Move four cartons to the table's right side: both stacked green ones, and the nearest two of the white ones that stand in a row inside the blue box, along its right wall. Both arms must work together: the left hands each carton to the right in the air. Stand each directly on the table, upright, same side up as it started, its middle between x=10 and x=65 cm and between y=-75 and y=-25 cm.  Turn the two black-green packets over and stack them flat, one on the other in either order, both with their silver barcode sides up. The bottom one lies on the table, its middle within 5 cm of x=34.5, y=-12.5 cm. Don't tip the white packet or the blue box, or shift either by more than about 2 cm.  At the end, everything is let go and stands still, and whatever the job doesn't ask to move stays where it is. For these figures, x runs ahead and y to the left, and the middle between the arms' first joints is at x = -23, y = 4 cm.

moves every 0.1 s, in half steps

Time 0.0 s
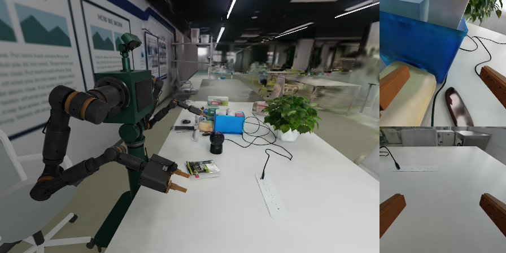C520 R496608387593535490489501401072e360618395 L535610601591541494504477403072e411631605

L502496504502498500500e508502495
L510486517508496499500e526504481
L521474530514492501500e556508460
L526462542518488502500e584506441
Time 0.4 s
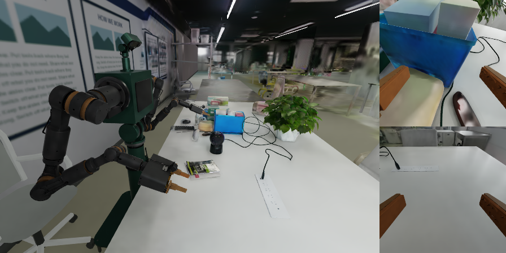C520 R496608387593535490489501401072e360618395 L538607606591542502509485402072e419632599

L527452544521488504500e603498425
L522448538517488508500e620486413
L515446527513490511500e629472406
L507448511509494513500e629454402
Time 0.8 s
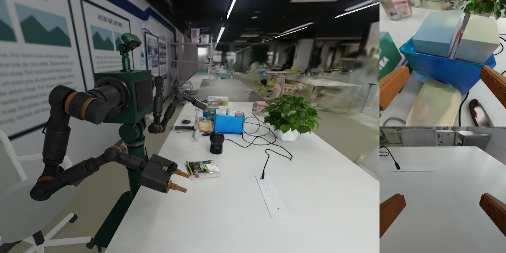C520 R496608387593535490489501401072e360618395 L541599613587548514516498401072e440629583

L499452492506500516500e625438403
L495454472500508516500e613426408
L492458457495512515500e600418415
L489458449495516513500e579420426
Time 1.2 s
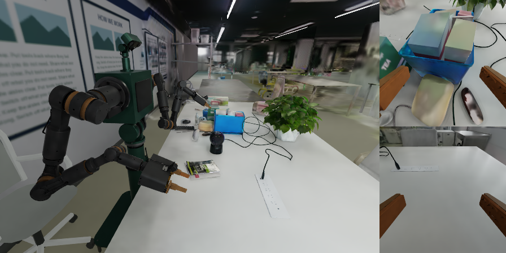C520 R496608387593535490489501401072e360618395 L539592607580560511512502401072e463615563

L487464449495518509500e560428442
L490470459494514505500e542444457
L493482475496508502500e524466475
L497490492e511486493
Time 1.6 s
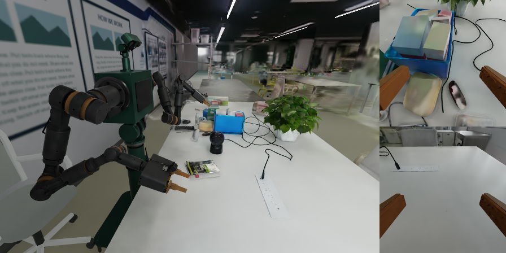C520 R496608387593535490489501401072e360618395 L537586598577564500501500400072e472603554

hold
hold
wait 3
L504500502e503504508
L513496505502502498500e506510521
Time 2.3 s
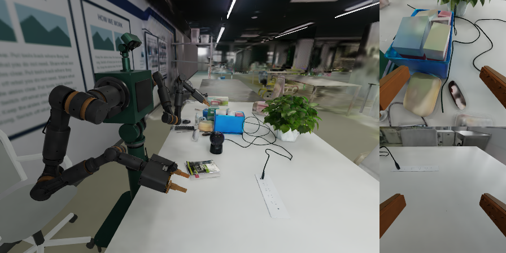C520 R496608387593535490489501401072e360618395 L537586598577564500500500400072e473603555

L523492508504504496500e512520539
L531490509503506494500e514528557
L537492510503508494500e516532575
L539496510506510495500e517534589
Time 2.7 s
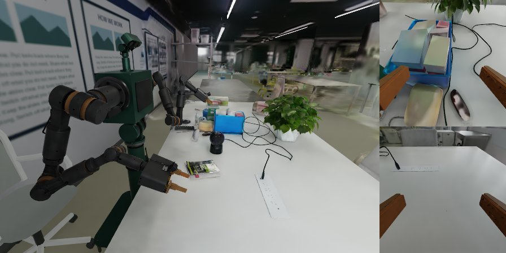C520 R496608387593535490489501401072e360618395 L544584599580560496494502400072e475609568

L537498510506512499500e516532601
L531504511504514502500e517526609
L527510513502512504500e511522611
L522516514503512508500e507516612
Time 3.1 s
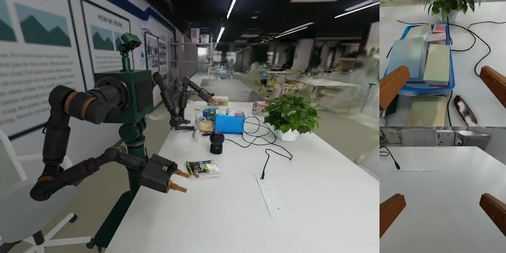C520 R496608387593535490489501401072e360618395 L551585600578562489484503401072e478614590

L514520515503510510500e505508610
L506520516501508512500e502502602
L502522516499508512500e501496590
L500518516499506512500e499494572
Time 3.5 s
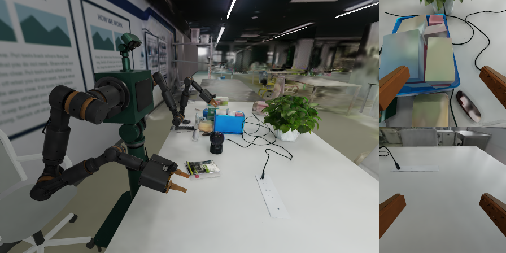C520 R496608387593535490489501401072e360618395 L552589602572567484477501403072e478615608

L497514514501502510500e500494554
L499508510e497496532
L498504504e497498512
hold
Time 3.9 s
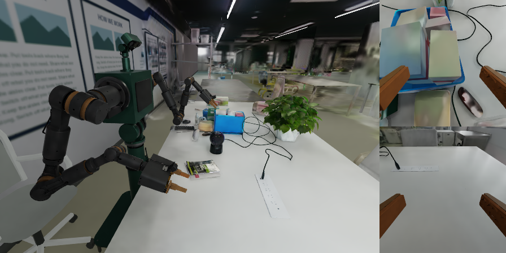C520 R496608387593535490489501401072e360618395 L552591604569570484476501403072e478614615

hold
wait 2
R504498498 L502504500500500500494
R510494497 L504508500500500500494
R516490494e524502443 L508516497500498502488
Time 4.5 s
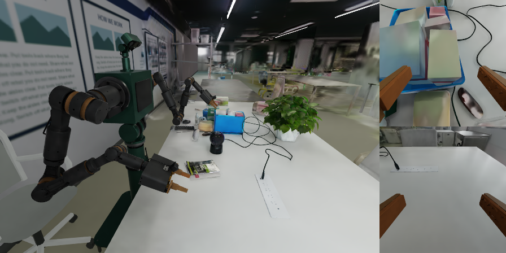C520 R498607387593535490489501401072e362619392 L552592603569570484477500403065e477615615

R519486492e530500424 L510522495500498502490
R521486492 L512522497500498500495
R523486492 L512520497
R523486492e539500446 L512520495
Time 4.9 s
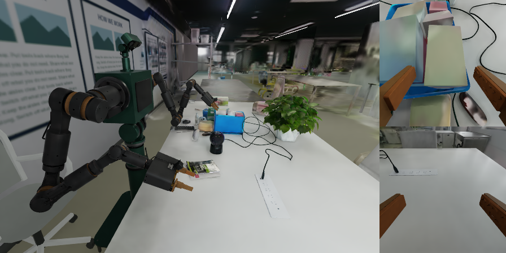C520 R502604385593535490489501401072e370620381 L555596603569571485478500402058e474617615

R521486492e538496440 L512518497
R521486492 L510514499500500500494
R523486492 L508510499500500500494
R523484492 L510510499500500500493
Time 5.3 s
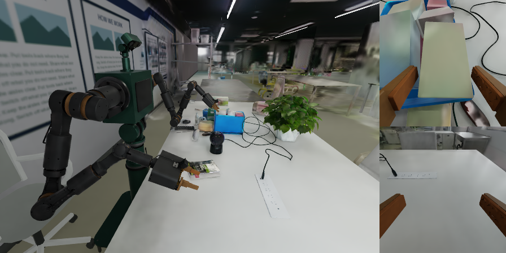C520 R507602383593535490489501401072e377620373 L557599602569570485478500402053e473618615

R521484490 L510510499500500500494
R521486492e535496466 L510512497
R521486492e535494466 L512512497
R521486492 L506506499
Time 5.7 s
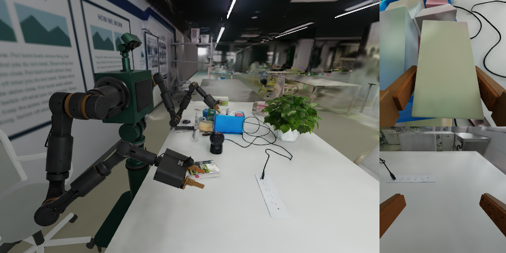C520 R511599381593535490489501401072e385620367 L559601602569570485478500402049e472618614

R523486492
R514490495 L500500500500500500494
R504496498 L500500500500500500494
L500500500500500500487
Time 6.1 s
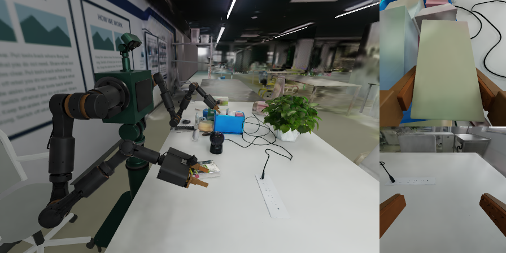C520 R513597381593534490489500401072e389620366 L560601602569571485478500402044e472618614

L500500500500500500487
L500500500500500500487
L500500500500500500487
L500500500500500500494
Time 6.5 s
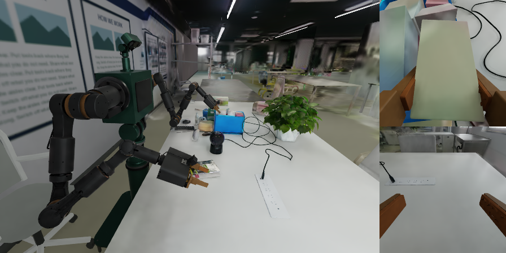C520 R513597381593534490489500401072e389620366 L560601602569571485478500402041e472618614

L500500500500500500494
R500500500542516496500 L500494500500500500494
R500500500584532491500 L500488498500500500504
R500498502597536488500 L500480498
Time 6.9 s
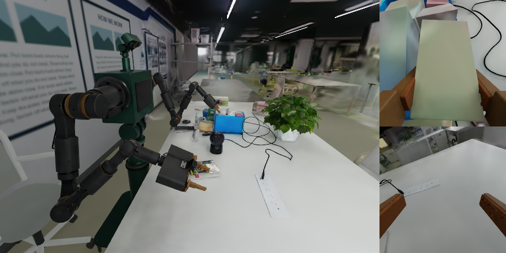C520 R513598380593536490478530407072e390625376 L559601602569571485478501402041e473618614

R500498500597536488500 L502474500
R500500500595536488500 L502470500
R502498502595536488500 L502468498
R500498502597534490500 L502468500
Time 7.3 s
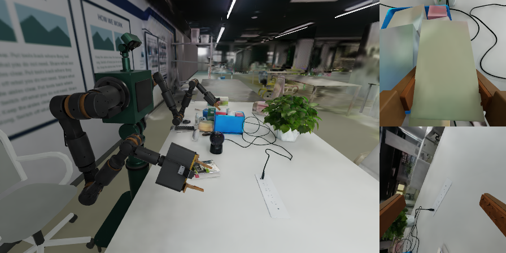C520 R513598380593535490463588469072e399631406 L559595601569571485478500402041e478614614

R500496502597534488500 L502470500
R502498502595536488500 L500470500
R502500502595536488500 L500470500
R502498502595536488500 L502470500
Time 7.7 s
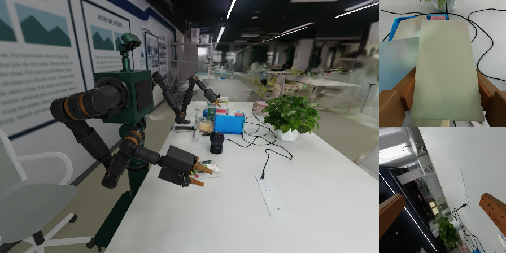C520 R513598380593535490471589536072e410629426 L559589601569571485478500402041e483611614

R500498502595536488500 L502470500
R500496504595536488500 L500468498
R502496502595534488500 L500468498
R502496502595534488500 L502470500
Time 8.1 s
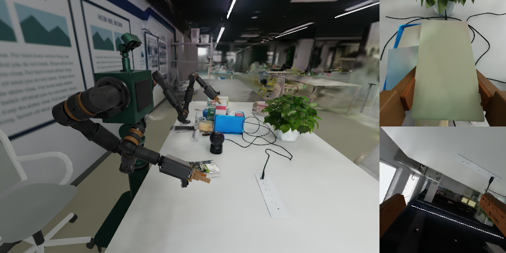C520 R513598380593535490498532595072e425621444 L559583601569571485478500402041e488606613

R502496502595536488500 L502470500
R504492504554520492500 L500470500
R506486503512504499500 L500470500
R508480501 L502470500
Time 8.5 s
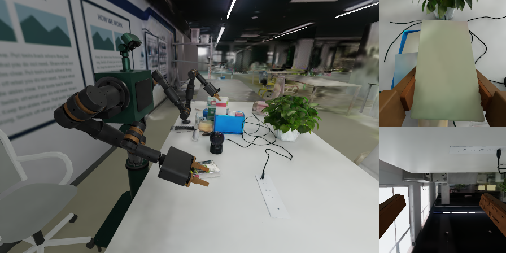C520 R514596381593536490511499599072e433615450 L559577601569571485478500402041e493601613

R512474501 L502470500
R512474501 L500470500
R512474501 L500470500
R512472503 L500470500
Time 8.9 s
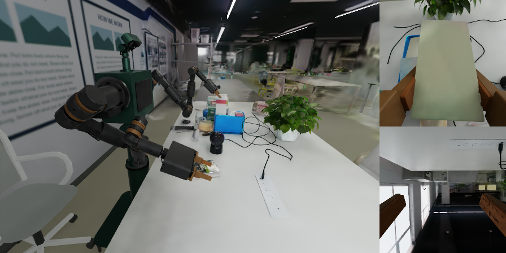C520 R516592381593535490511499599072e438615448 L559571601569571485478500402041e497597613

R510472503 L500470500
R510472503 L502470500
R512474503 L502470500
R512472501 L500470500
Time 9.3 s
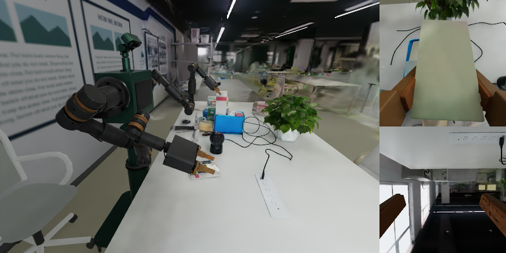C520 R518586382593535490511499599072e443613446 L559566601569571485478500403041e500592612

R512472501 L500468498
R512472501 L496470496
R512474503 L492472497
R506484501 L494482497
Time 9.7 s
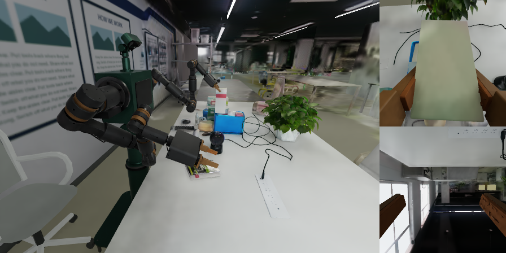C520 R521580382593535490511499599072e449611443 L558560601569571485478501402042e504586612

R502494502 L498490496
L498496498
L498496498
L498494498
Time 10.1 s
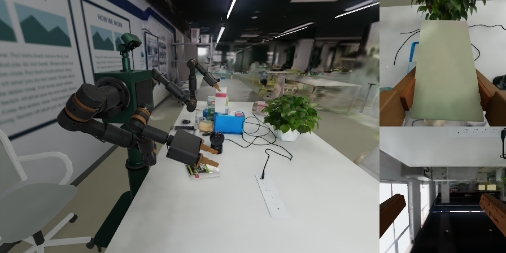C520 R521580382593535490511500599072e450611443 L557559601569571485478501402042e505585611

L498494498
L498496498
L498496498
L498494498
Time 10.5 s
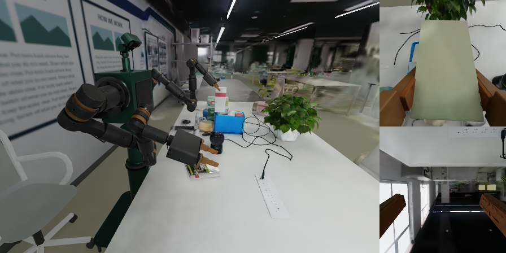C520 R521580382593535490511500599072e450611443 L557558600569571485478501402042e505584611

L498494498
L498496500
hold
hold
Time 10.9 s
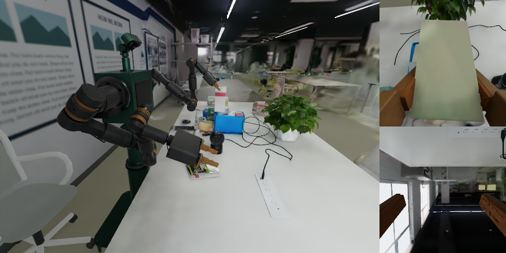C520 R521580382593535490511500599072e450611443 L557557600569571485478501402042e506584611

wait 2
L502498482502508500500e502498496
L511498431504526500500e504494481
L514496366506550499500e508490463
L502494307508572499500e511486447
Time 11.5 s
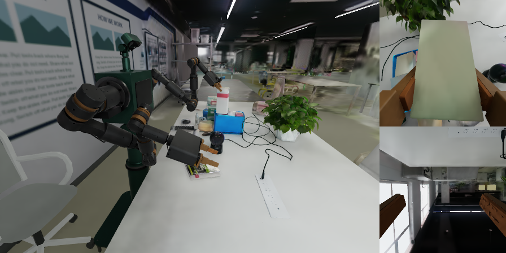C520 R521580382593535490511500599072e450611443 L558556579563571469452504412042e507582605

L476494265508586499500e511480434
L442496245504592500500e511478427
L404496247500594500500e506476423
L373496266498590502500e504474425
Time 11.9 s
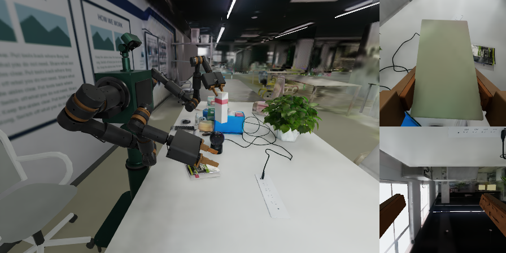C520 R521580382593535490511500599072e450611443 L543555526530572437407506463042e508578591

L359496299499582506500e501472430
L363496345497568506500e500474440
L388494393497550506500e497482454
L432498441498530504500e497488472
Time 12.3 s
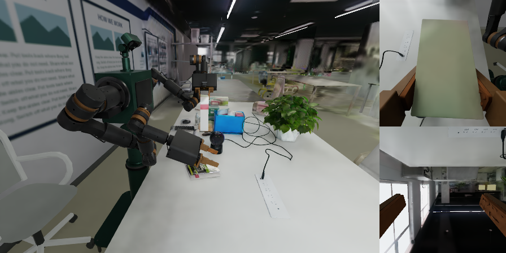C520 R521580382593535490511500599072e450611443 L517555497496571430400501507042e508573579

L474498479500510502500e499494490
L496500496
hold
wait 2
R505498506500496498500e500502498
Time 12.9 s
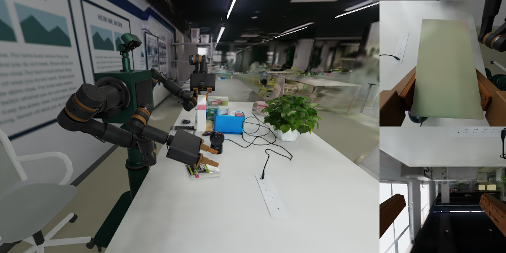C520 R521580383593535490510499599072e450611443 L515554495494571430400501510042e508572578

R516488522500490496500e506500495
R533476545500482496500e511496493
R545464570497474494500e519492488
R551456589497466492500e523490488
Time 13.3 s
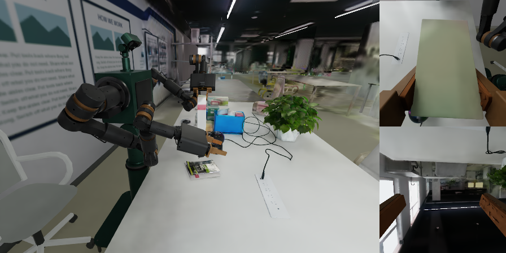C520 R529574394595531505494500600072e453610441 L515555495494571430400501510042e508572578

R551452609497458492500e528488483
R547450626495454494500e532486481
R538450637494450497500e534482478
R525454644494446499500e538480478
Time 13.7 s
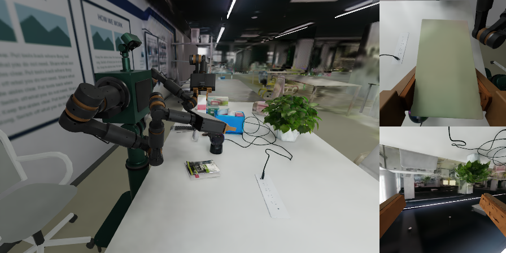C520 R538564423588528538459504591072e459606437 L515555495494571430400501510042e508572578

R511462648492444501500e538478478
R495472645488444501500e536476478
R480480635486444505500e536474476
R466490624487444509500e538472476
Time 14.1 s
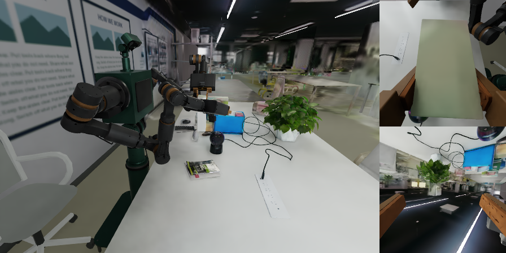C520 R535558454563535569424508565072e467601433 L515555495494571430400501510042e508572578

R457496609485448510500e534472476
R451504591485452510500e530474479
R449508574485456512500e528474479
R450510557485460512500e526474481
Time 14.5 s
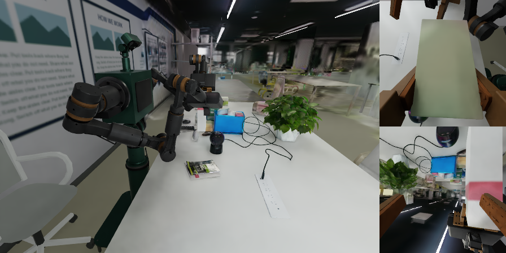C520 R524559473532547582406506533072e473596428 L515555495494571430400501510042e508572578

R452510543485466512500e524476483
R457510531487472511500e521478486
R466508522489476509500e515482488
R475506515492484505500e511488491
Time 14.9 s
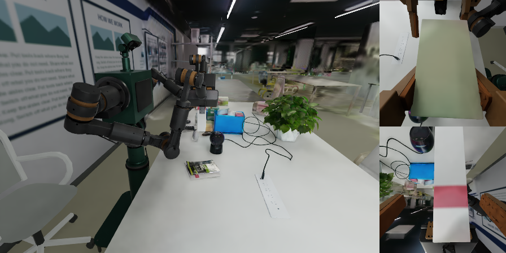C520 R515561479511556582401501513072e477592426 L515555495494571430400501510042e508572578

R486504505496492502500e506494495
R494502501e502498498
hold
hold
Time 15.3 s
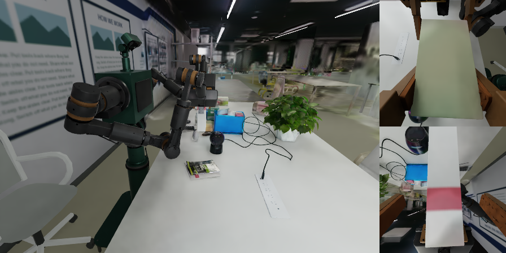C520 R514562480509557581401501510072e478592425 L515555495494571430400501510042e508572578

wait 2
R500504504
R501508508500498500500
R499514512500496498494
R500518516502496498494
R500518518502498500489
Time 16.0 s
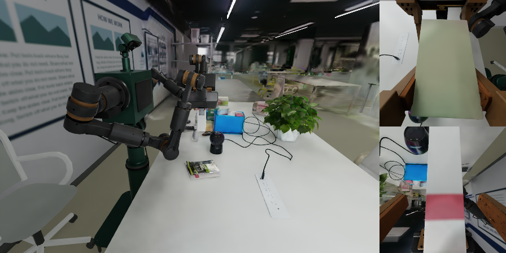C520 R515564482508557582400502509065e476593425 L515555495494571430400501510042e508572578

R500516520500500500491
R500514522
R500514520
R502514518
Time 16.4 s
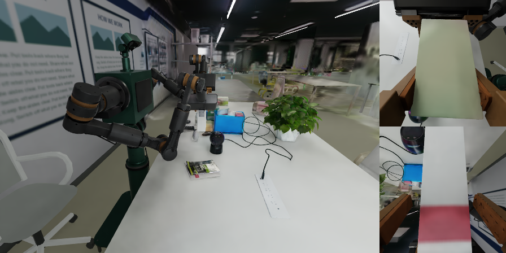C520 R515567486508557582400502509059e474595427 L515555495494571430400501510042e508572578

R502514518
R500512518 Le495504490
R500512518 Le495506488
R502514518
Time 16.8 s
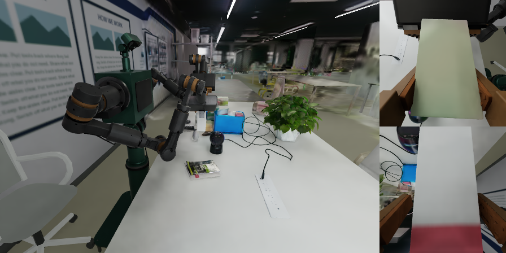C520 R515570490508557582400502509059e472597429 L515554495494571430400501510042e508573577

R502514518
R499508510500500500494
R498502504500500500494
R500500502500500500487
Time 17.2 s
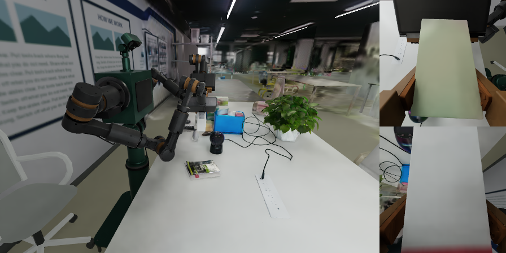C520 R515572492508557582400502509051e471598430 L515554495494571430400501510042e508573577

R500500500500498500487
R500500500500498500487
R500500500500500500487
R500500500500500500487
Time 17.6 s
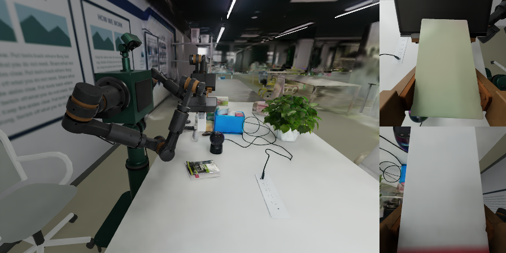C520 R515572492508557582400502509042e471598430 L516555495494571430400500509042e508573577

R500500500500500500487
R500500500500500500494
R500500500500500500494
R500500500500500500494
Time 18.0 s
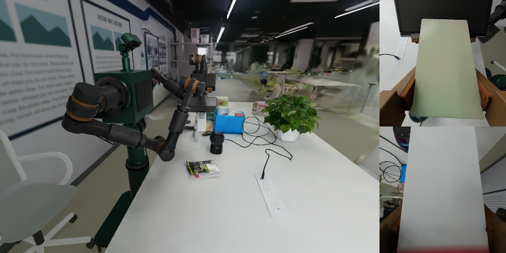C520 R515572492508557582400502509042e471598430 L516555495494571430400500509042e508573577

R500500500500500500504
hold
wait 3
L500500500500500500530
L500500500500500500530
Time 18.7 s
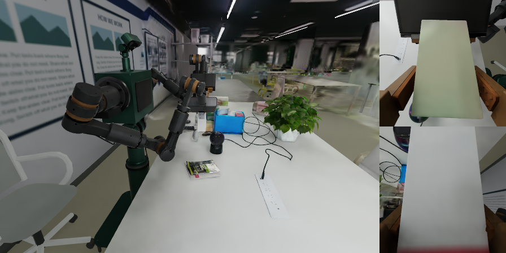C520 R515572492508557582400502509042e471598430 L516554495494571430400501509055e508573577

L500498500500500500522
L500498500500500500511
hold
hold
R500496498 L500494504
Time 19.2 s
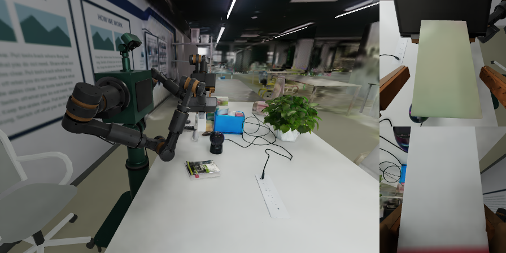C520 R515572492508557582400502509042e471597430 L516554495494571430400501510071e508572577

R499494494 L501490508
R499490492 L501482510
R499486490 L501478512
R499484488 L503476514e501486492
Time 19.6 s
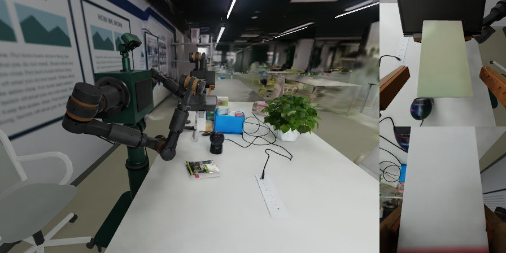C520 R515570491507557582400501508042e472596430 L515550498494571430400501510071e509570577

R499484488 L503476514e501486490
R501486488 L501474512
R501486488 L501476514
R499486488 L501476514
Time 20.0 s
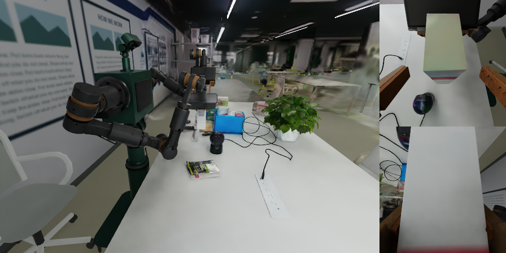C520 R514567488507557582400501508042e474594429 L516545500493571430401501510071e510567576

R499484490 L501476514
R499484490 L503474514
R499486488 L503474514e501484490
R499492492e507496487 L501486508e497492488
